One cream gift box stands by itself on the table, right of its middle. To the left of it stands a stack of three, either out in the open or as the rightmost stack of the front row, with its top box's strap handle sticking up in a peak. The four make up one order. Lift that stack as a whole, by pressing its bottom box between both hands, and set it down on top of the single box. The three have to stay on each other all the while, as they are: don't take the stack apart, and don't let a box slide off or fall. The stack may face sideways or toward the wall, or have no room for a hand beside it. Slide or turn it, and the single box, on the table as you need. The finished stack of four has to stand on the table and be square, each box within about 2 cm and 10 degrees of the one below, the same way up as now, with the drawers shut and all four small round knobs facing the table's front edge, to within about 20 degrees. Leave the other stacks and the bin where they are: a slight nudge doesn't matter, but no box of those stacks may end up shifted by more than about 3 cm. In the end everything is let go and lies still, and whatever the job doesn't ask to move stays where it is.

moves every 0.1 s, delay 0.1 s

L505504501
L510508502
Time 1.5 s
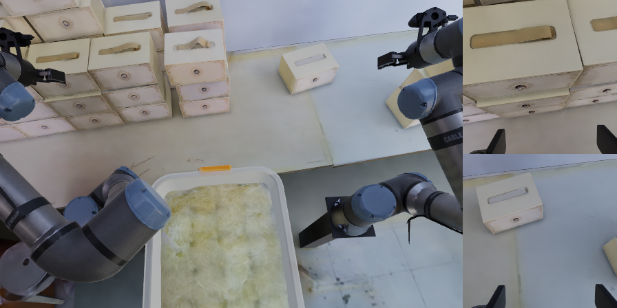C565 R626665403497588548600503502088 L359665393497587550600501504088

L520516505501500500500
L530524507502499500500
L543535510503499500489
L554544512504499500489
L567554515505498500478
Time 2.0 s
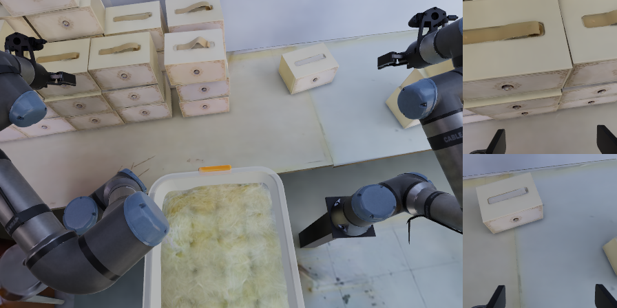C565 R626665403497588548600503502088 L369674396497586551600501504082

L577561517505498500478
L585567519506498500478
L589570520506498500478
L592573520506498500481
L593573519506498500482
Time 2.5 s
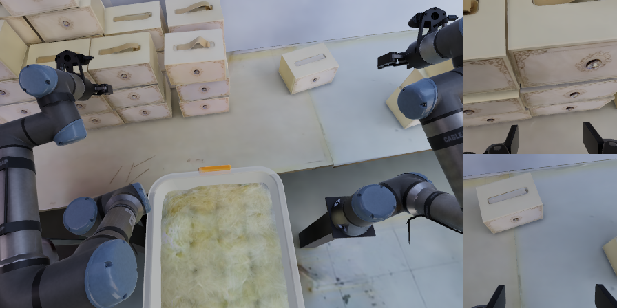C565 R626665403497588548600503502088 L391691401496583555600501506056

L593574519506498500487
L593574519506498500488
L593574518506498500493
L594575518506498500493
L594575518506498500500
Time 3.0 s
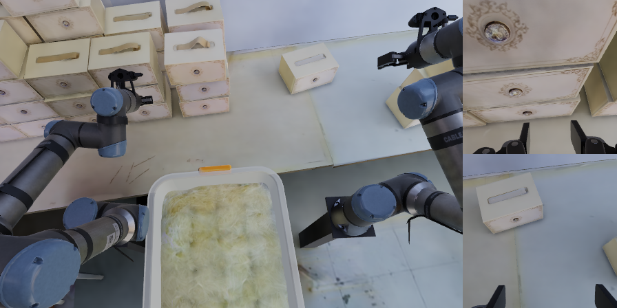C565 R626665403497588548600503502088 L422716407494579561600500509042

L594575518506498501500
L593575518506498501500
L593574519507498501500
L588571518506498500500
L583567517506498500500
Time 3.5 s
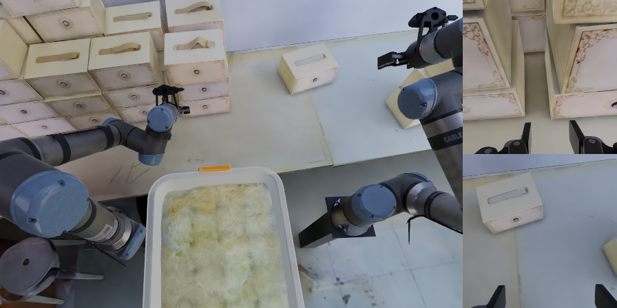C565 R626665403497588548600503502088 L449738413493575565599501511041

L572559515505498500500
L563552513504498500500
L549540510504499500500
L539531508
L526520505
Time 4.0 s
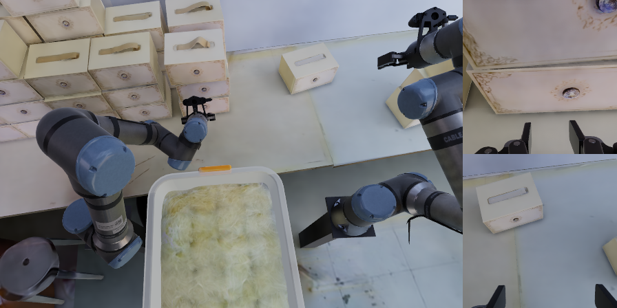C565 R626665403497588548600503502088 L466751416492573568599500512041

L516512503
L509507502
L504504501
L502502501
hold
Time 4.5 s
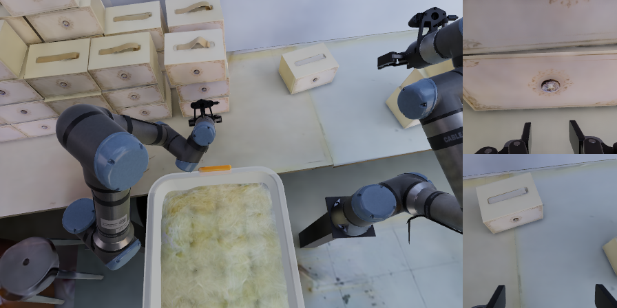C565 R626665403497588548600503502088 L470755417492572569599500512041

hold
L498498500
L498498499
L498498499
L499499499
L499499500
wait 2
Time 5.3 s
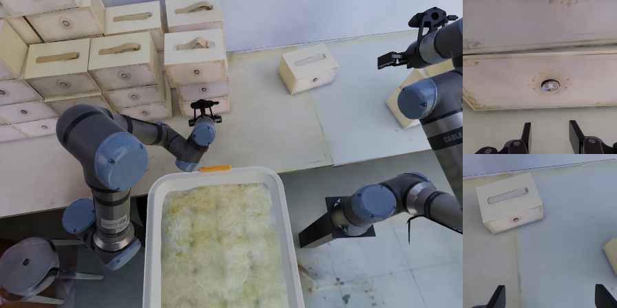C565 R626665403497588548600503502088 L470754417492572569599500512041

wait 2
L500499505
L500498510500499500500
L499497517
L498498523
L497499524
L497500525
L497501519500500501460
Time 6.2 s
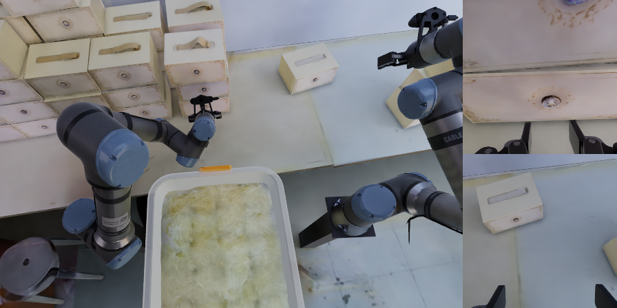C565 R626665403497588548600503502088 L470753422491572569599500513041

L498501513500500501460
L499502507500500501460
L500502503
L500502502499500500476
L500502501499500500481
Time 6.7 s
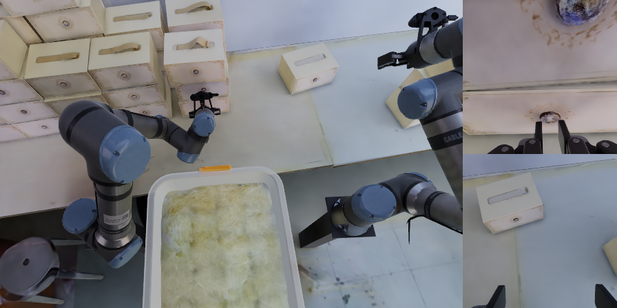C565 R626665403497588548600503502088 L469753425491572569599500513019

L500502501499500500481
L500502500500500500481
hold
hold
hold
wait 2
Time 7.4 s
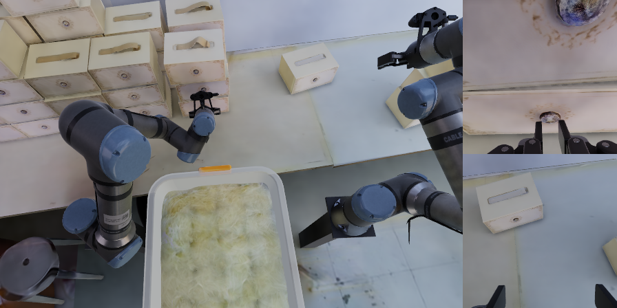C565 R626665403497588548600503502088 L469753425491572569599500513019

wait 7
L499500500
L499498500
L503498500
L506498501
L510499502
L513499502
L515499503
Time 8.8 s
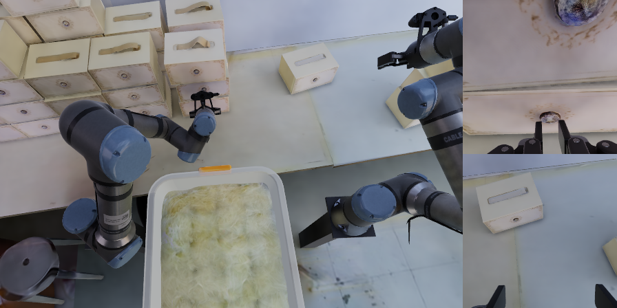C565 R626665403497588548600503502088 L471753426491572569599500513019

L516499503
L516499503
L516499503
L516499503
L517499503
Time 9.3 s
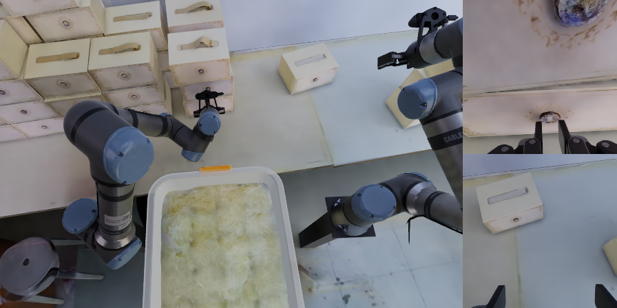C565 R626665403497588548600503502088 L475753426491572569599500513019

L517499503
L517499503
L517499503
L516499503
L516499503
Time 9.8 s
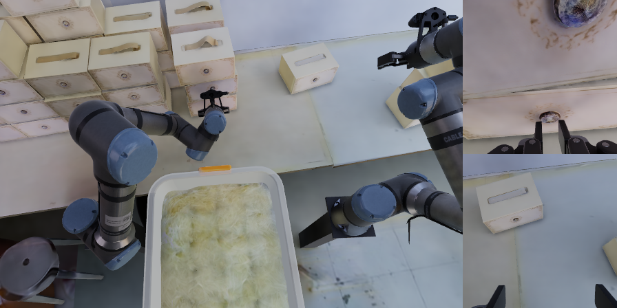C565 R626665403497588548600503502088 L480753427491572569599500513019

L516499503
L516499502
L516499502
L512500502
L509502502
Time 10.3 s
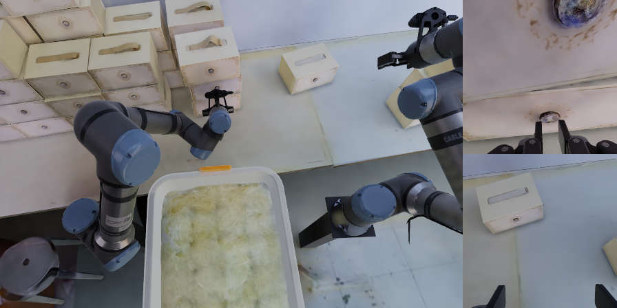C565 R626665403497588548600503502088 L484753427491572569599500513019

L505502502500500500521
L503502501500500500521
L502502501499500500521
L501501500499500500521
L501501500499500500512
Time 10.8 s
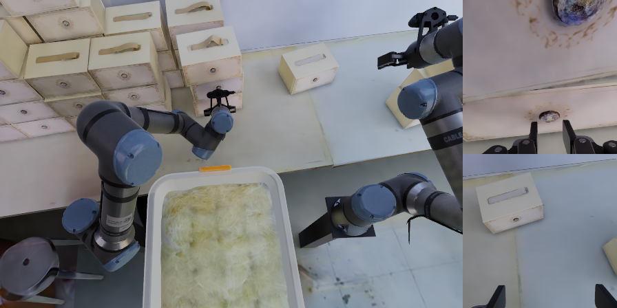C565 R626665403497588548600503502088 L485754428491572569599500513040

hold
hold
hold
hold
hold
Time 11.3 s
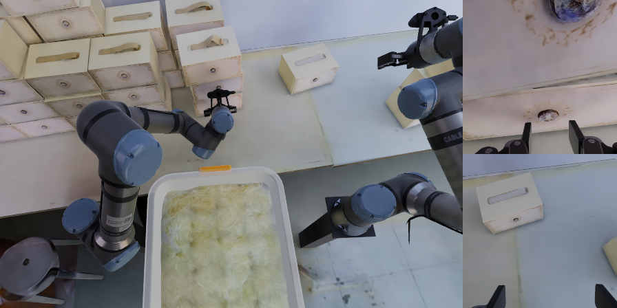C565 R626665403497588548600503502088 L485754428491572568599500513040

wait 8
R495504502499500501500 L500500494500499499500
R491508503498501501500 L499500489
R480517507495502502495 L494500479497495496492
R470526511493503503495 L490499471495492494492
R457537516490505505480 L482499465492487490483
R446546520488506507480 L475499461490483486483
R433557524485507509463 L467499460488478481481
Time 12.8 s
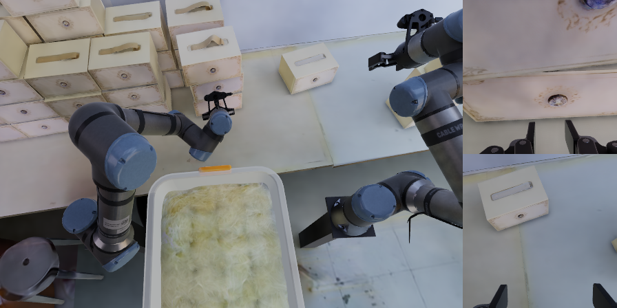C565 R618672407495590542600506498083 L482753421490576564598495521032

R424564528483508511464 L461500460487474477482
R418570530482510513460 L457500463487470473484
R414573531481510514461 L454500467488467470484
R412575531481511515460 L452500473489465468489
R411576532482512515468 L451500479491464466489
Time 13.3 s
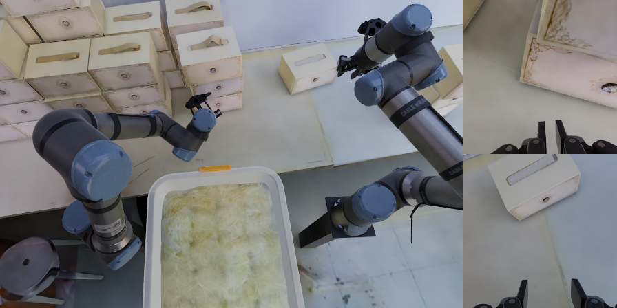C565 R595692416486595527598518487037 L470753410495586551583475550008

R411576532482512516469 L451500487493462464493
R411576532483513516476 L451500494495461462494
R411576532483513517482 L454500504498460461500
R411576532484514518487 L457500512500460460500
R411576533484514518492 L463500523503459461500
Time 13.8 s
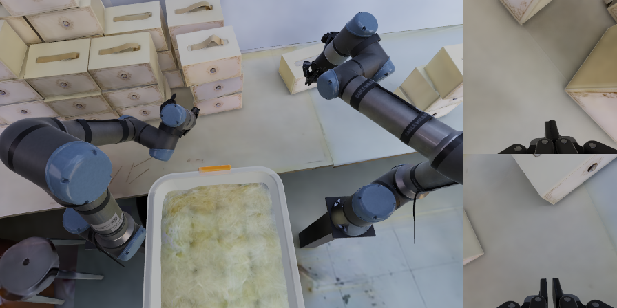C565 R568714427472595513590531470006 L455753409509588546542454578001

R410575534485515519494 L469501531505459461500
R410575534485515519500 L477502538508461464500
R411575534486516520500 L483504542509463467499
R415571532487515519500 L490505544510467471499
R420567531488515519500 L494506544511470474499
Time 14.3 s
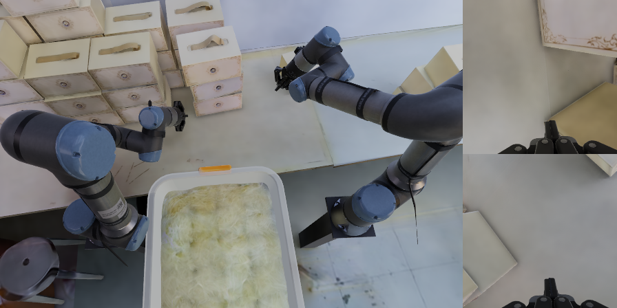C565 R539739439453588505575543450001 L447753421520577560484442580001

R430559527490513517500 L497507541511474478499
R439551523492512515500 L499506539511477481499
R452540518494509511500 L499506533509481485499
R463531514495507509500 L499506527507484488499
R475521509497505506500 L500505518505490492499
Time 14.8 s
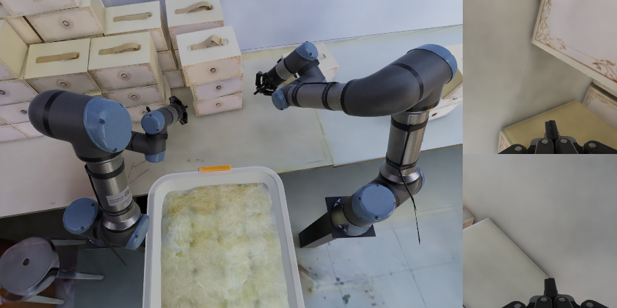C565 R523753446441581504562548438001 L447754432519567572456440567001

R485513506498503504500 L500504511503494495499
R491507503 L500503506502497497499
R495503501 L501502503
R497501501 L501502501
L500502501
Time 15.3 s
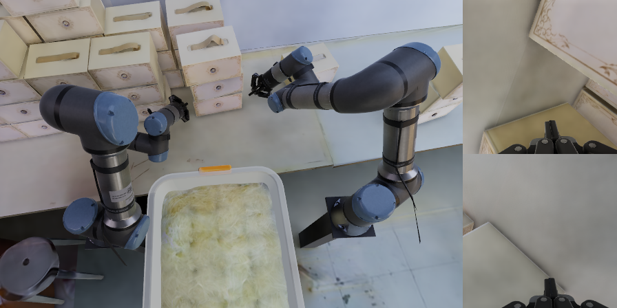C565 R520756447439579505559549436001 L447754434518564574451441564001

L500502500
hold
hold
hold
hold
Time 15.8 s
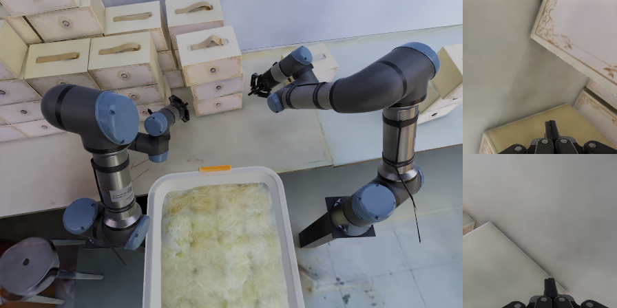C565 R519756448439579504559549436001 L447755434518565574451441564001

hold
R496500499 L503499501
R491499498 L506499503
R487498498 L509498505
R484498498 L512498506499500500499
R482498498 L513498507
R481498498 L514498507
R485498498 L511499505
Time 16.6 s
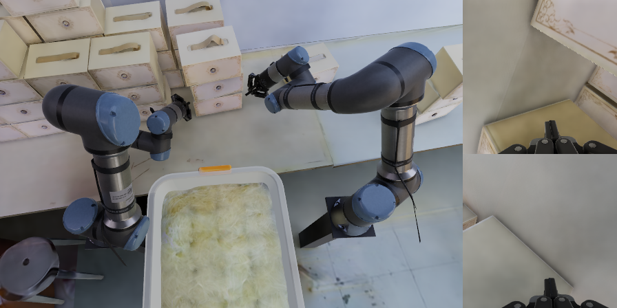C565 R515755447439579504559549436001 L450754436519565574451441564001

R490499499 L508499504
R494499499 L505500502
R498500500 L503500501
L502500501
R500500500 L502500501
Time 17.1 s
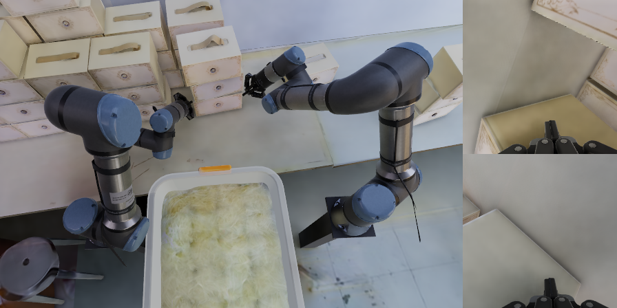C565 R512755447439579504559549436001 L452754437519565573451441565001

R500500500 L502500501
R499500500 L502500500
L503500500
L503500500
R500500499 L504499497499501500499
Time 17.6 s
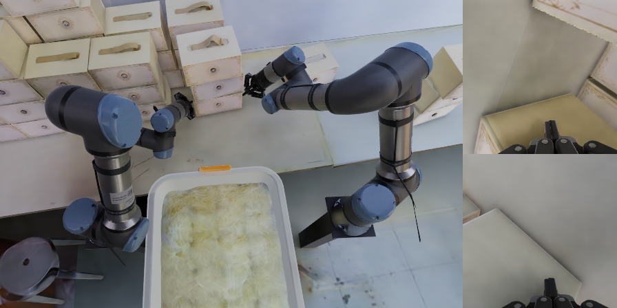C565 R512755447439579505559549436001 L453754437518565573451441564001

R501499498500501500500 L505499495498503500499
R503499496500503500500 L508499489496505499499
R505499494499504500500 L510498485495507498499
R505499494499504500500 L509498486495506498499
R505499493499504501500 L510499484495507498499
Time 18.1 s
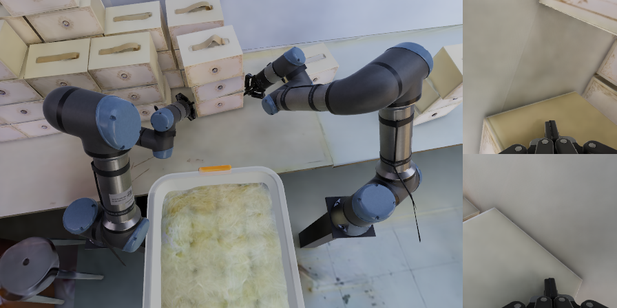C565 R513755446439579506558549435001 L455754434521568570453444568001

R505499492499504501500 L511499483494508498499
R503499494499503501500 L510499486495506498499
R504499493499504502500 L511499484495507498499
R504499493499504502500 L512499482495507497499
R503499493500503502500 L510499485496506498499
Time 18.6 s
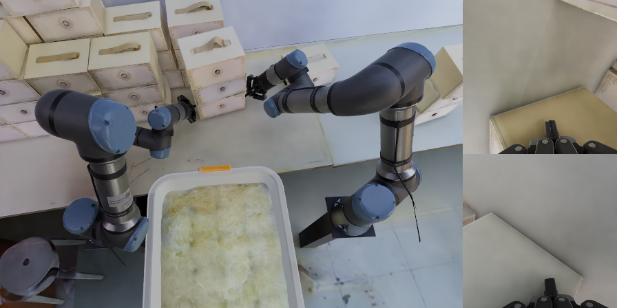C565 R515755444438578508554549431001 L458755429527572564457449575001

R503498493500503502500 L511499484495507498499
R503498493500503501500 L511499484495507498499
R502498494499503501500 L510499485496507498499
R502498494499503501500 L510499485496507498499
R502498494499503502500 L510499485496507498499
